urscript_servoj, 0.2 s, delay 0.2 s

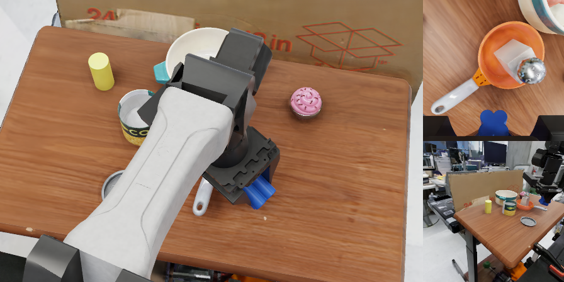R joints -8 135 121 -67 4 -68, 472 -116 63, 15 -9 -98, 86 -48 18, 33. Camera 158 -144 798, 44 12 -89, 27 -96 0
servoj([-0.1314, 2.3566, 2.1164, -1.1666, 0.0754, -1.1955])
rq_move(140)

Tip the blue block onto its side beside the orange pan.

servoj([-0.0617, 2.3317, 2.0014, -1.2869, 0.3285, -1.3481])
rq_move(162)
